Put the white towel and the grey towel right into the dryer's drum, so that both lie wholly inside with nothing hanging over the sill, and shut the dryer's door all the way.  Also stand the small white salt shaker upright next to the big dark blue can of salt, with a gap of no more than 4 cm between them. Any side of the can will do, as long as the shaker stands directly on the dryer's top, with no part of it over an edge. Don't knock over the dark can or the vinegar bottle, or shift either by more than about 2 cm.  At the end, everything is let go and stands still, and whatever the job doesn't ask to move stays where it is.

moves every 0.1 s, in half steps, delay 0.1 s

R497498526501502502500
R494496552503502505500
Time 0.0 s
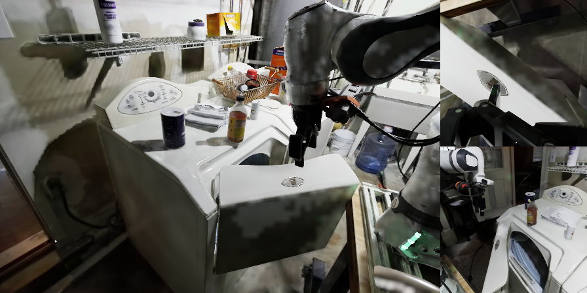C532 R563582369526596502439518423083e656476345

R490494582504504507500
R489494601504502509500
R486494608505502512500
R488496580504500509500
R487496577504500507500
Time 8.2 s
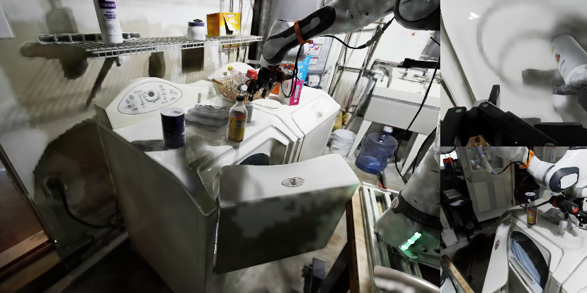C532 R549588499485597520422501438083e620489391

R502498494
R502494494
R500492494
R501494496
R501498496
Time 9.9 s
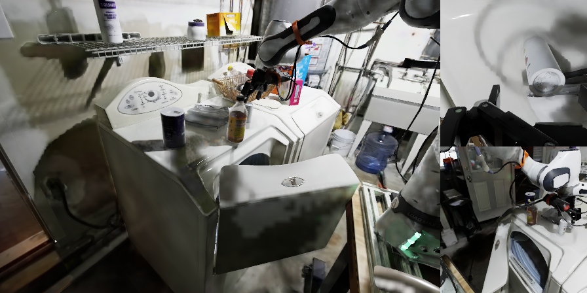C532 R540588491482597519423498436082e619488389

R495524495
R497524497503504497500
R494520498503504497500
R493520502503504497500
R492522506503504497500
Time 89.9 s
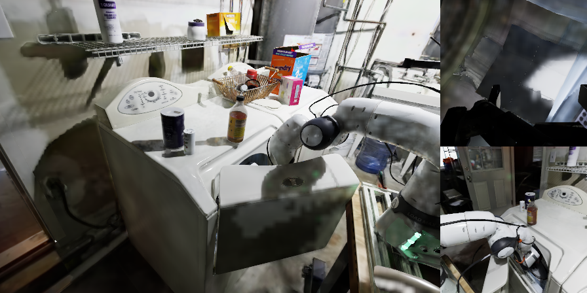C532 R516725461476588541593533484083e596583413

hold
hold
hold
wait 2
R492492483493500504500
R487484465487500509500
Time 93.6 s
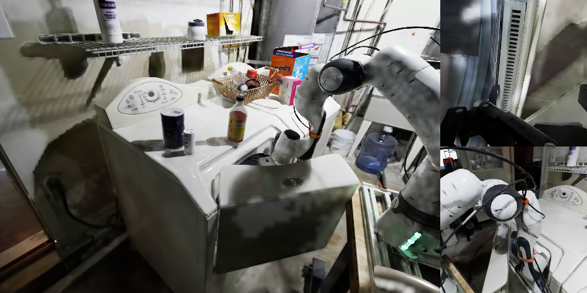C532 R561685435478597493581514444083e604534421

R500500500500500500500
R500500500
R490514491
R489514489
R488508497
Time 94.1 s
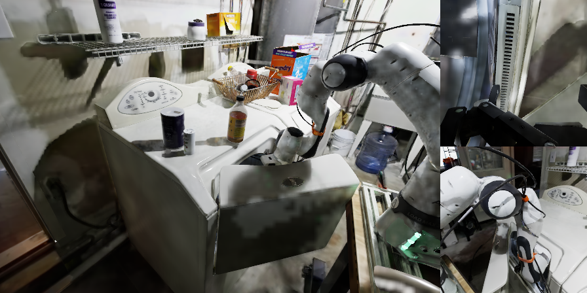C532 R563684435478597492581514443083e605532421

R489502501
R491500504
R491498504
R493500502
R496500501
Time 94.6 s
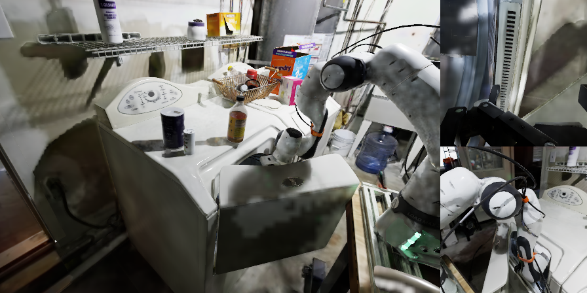C532 R562684435478597492582514444083e605533420

hold
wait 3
R512498501501502496500
R522494502502502492500
R531490500505500491500
R536484498505500489500
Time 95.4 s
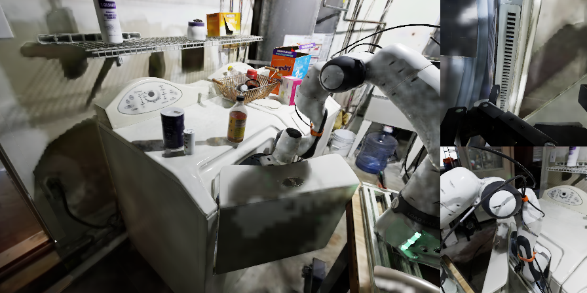C532 R563685436479598493582513444083e603533419

R539478494504498487500
R543472495506498487500
R543464495506498487500
R543458495506498487500
R544452498505496489500
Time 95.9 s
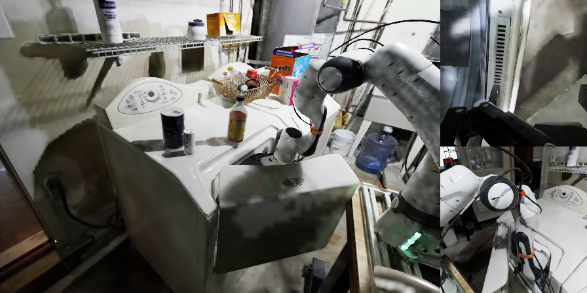C532 R568684436486599496582510444083e599530416

R542446497505494489500
R534438499506494493500
R529432500505492495500
R529424502505492497500
R530420504506490500500
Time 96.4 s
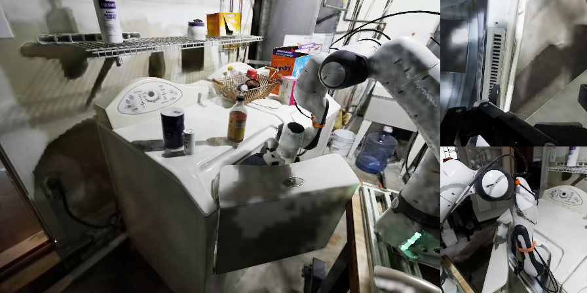C532 R572678438490599499584509447083e598525412

R534414505506490502500e544422483
R536410506505488504500
R540404513507488506500
R539398515508488508500
R541388518513486514500
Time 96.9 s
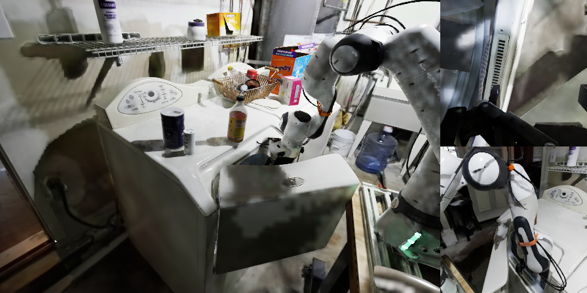C532 R576664443488599503587512453083e605513409

R542380520516484517500
R544366523522484517500
R545354523527484516500
R542340512531486515500
R538330498534488514500
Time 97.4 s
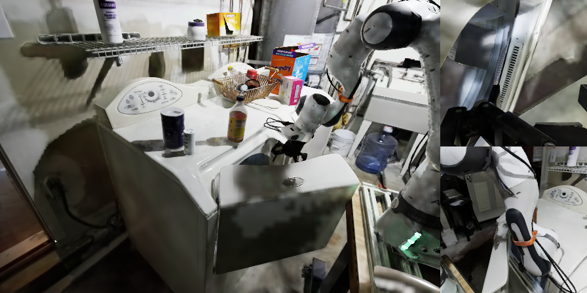C532 R580643449476596511588526460083e622497404

R541326478535490510500
R545326465536492506500
R547334449536496504500
R548340439538498504500
R546366438534500505500
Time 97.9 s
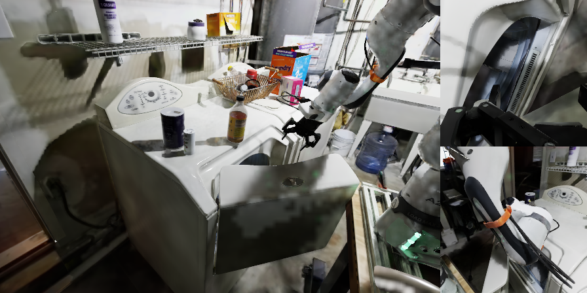C532 R584614447468591526586539468083e637481383

R547388444530502504500
R540430459523502500500
R534462474515502498500
R527488485509500496500
R522502489505500495500
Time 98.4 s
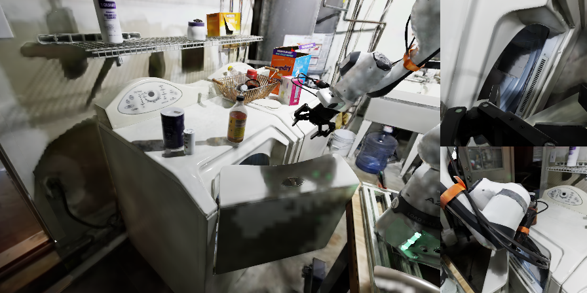C532 R587599441465587536585546472083e645475362

R519506493504500495500
R516506494504500495500
R514502496
R507498496
R505496497
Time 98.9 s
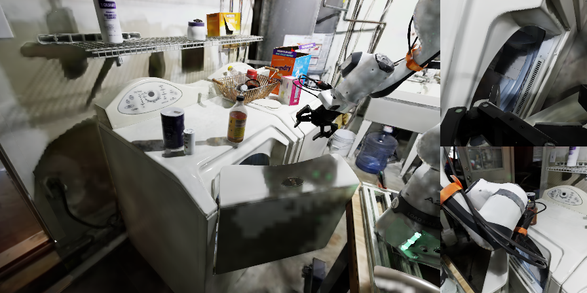C532 R589600440467587537586544473083e645475360

R502496499
hold
hold
hold
hold
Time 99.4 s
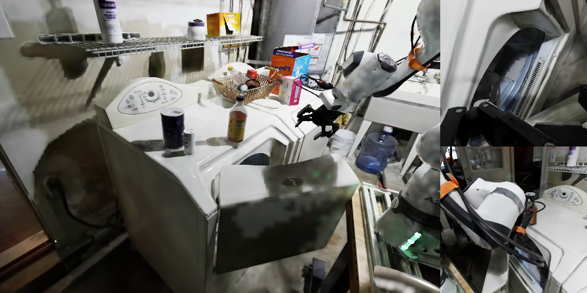C532 R590599440467587538586544473083e645475359

hold
R496502501e501500504
R487500501499504504500e501500504
R475496499498508508500e501500502
R457492498498514514500e502500501
R441488496497520518500e502500499
R429486493496526522500e503500497
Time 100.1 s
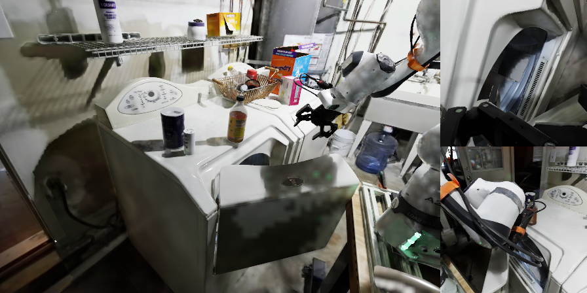C532 R586599440466585539582547468083e645475359

R422484491495532526500e504500493
R411478490491538531500e507500491
R410478487489542532500e507500490
R416478483486546534500e510500486
R420480480486550534500e513500485
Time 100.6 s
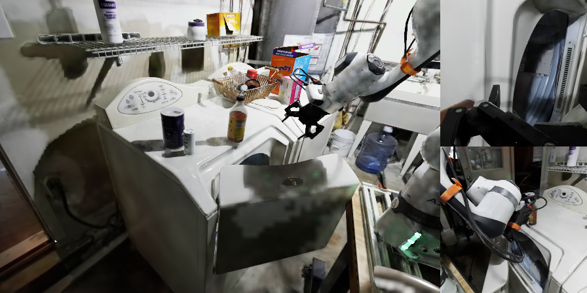C532 R570595438460581543561559447083e645475358

R428482476485552533500e516500486
R433482473480556534500e516500486
R436482470476562535500e516500486
R445488466474566534500e516500486
R455496459471568531500e518500486
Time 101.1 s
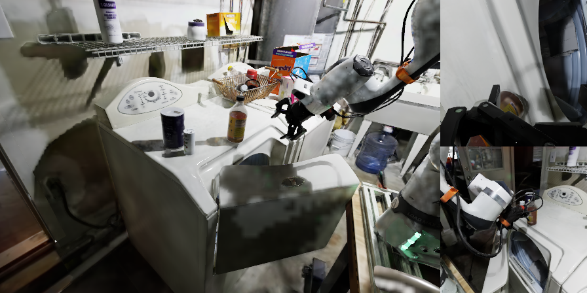C532 R556593433460578548524560423083e646475355

R465502453467568530500e520500487
R475508447465568528500e522500489
R486516440462570525500e523500492
R495522434461570522500e523500492
R504528426460570518500e524500494
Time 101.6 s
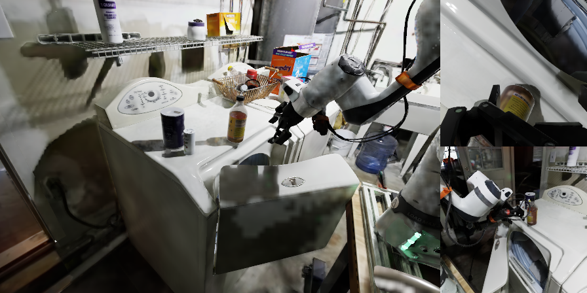C532 R550594425467581548482544412083e648475353

R514534421458568515500e526500497
R522538415457568511500e526500497
R527540410457566507500e525502499
R533542405457564505500e525502501
R534540401458560501500e524502503
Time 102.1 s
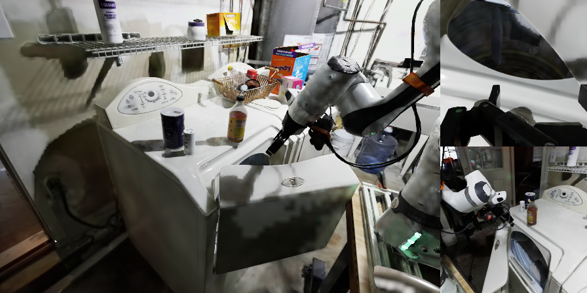C532 R553601408480591536438517424083e652475352

R539540399461556499500e524502505
R541538399461554498500e523502506
R540536401464550496500e521502508
R539532405464546494500e521502508
R537528411467540493500e518502509
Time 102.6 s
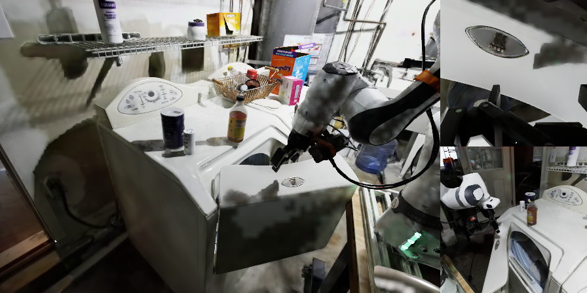C532 R560609389491598520415503447083e655475352

R535522418471536494500e516502509
R531518428475530493500e516502511
R525514439477524494500e514502510
R520510452480518497500e510500509
R512506464484514498500e508500508
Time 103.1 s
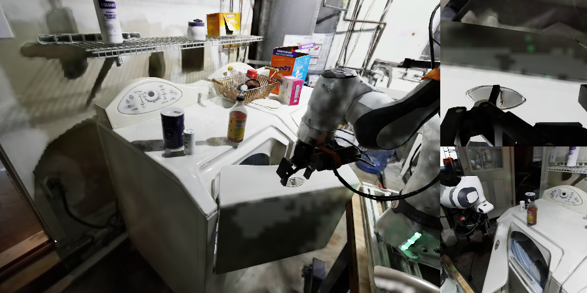C532 R565613377498600508407501464083e657475352

R508502477490508499500e506500508
R504500485492504500500
R501500488492502500500
R501500490492502500500
R501500490492502500500
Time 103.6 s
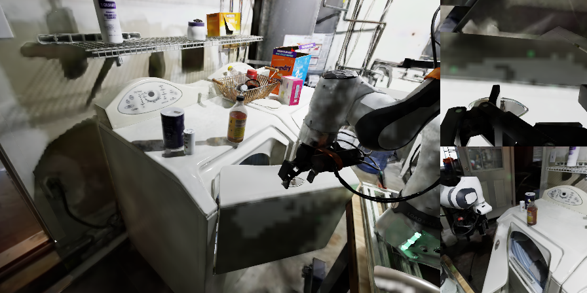C532 R566613376499600506406501467083e657475353

R501500488494502500500
R500498492
R500498494
hold
hold
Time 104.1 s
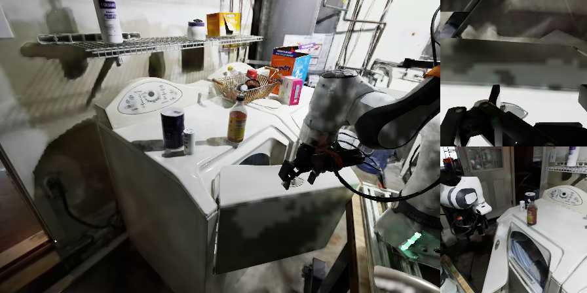C532 R566613374499600504405500468083e658475353

hold
hold
hold
hold
R499528504501498498460
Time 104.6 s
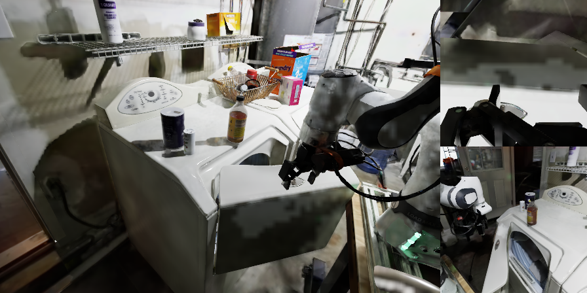C532 R566613374498600503405500467083e656475354

R498554506499498498460
R497582510499498498460
R492604514500498500460
R492590514500500500460
R491590516501500498460
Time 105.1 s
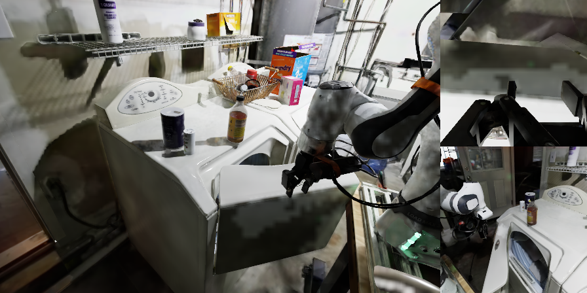C532 R567623374499600502406500467042e647475356

R489588518502498499463
R483584522502498501467
R481584524502498501477
R477562529502498501486
R476544533
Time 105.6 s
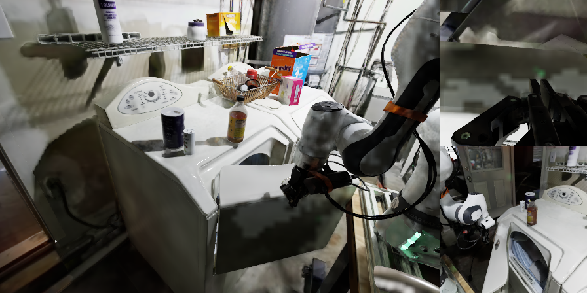C532 R568635377500600502406500466000e632477360

R474526532
R476516533501494502500
R477512531501492502500
R479510531501490502500
R478510533501490502500
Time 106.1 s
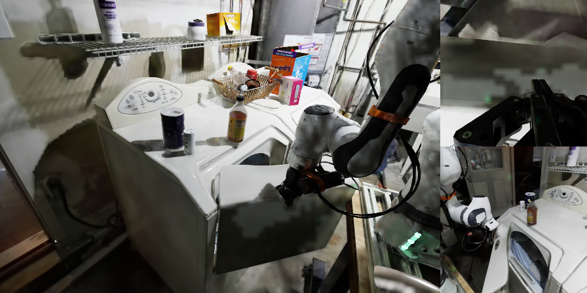C532 R566637381500600502407501464000e626478363

R480512536501488502500
R477512539502486501500
R474512547502486501500
R470512556501482502500
R466512563499480502500
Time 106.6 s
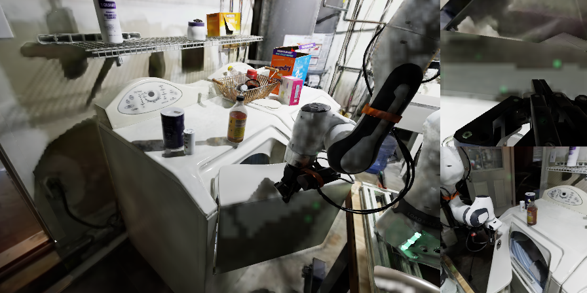C532 R565637386500600503410501456000e624479364

R462512568500478500500
R458512569500478500500
R456512569500476500500
R455512566500476500500
R454512562500476500500
